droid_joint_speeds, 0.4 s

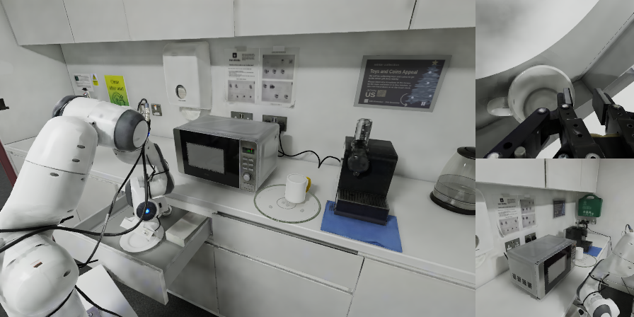R joints 12 36 25 -127 141 147 -136, 429 433 -122, 31 78 -54, -56 61 56, 28. Camera 38 -539 580, 67 61 -42, 67 -74 -1

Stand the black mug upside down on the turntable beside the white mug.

[0.04, 0.07, -0.02, 0.11, -0.02, 0.04, 0.03, 0.67]
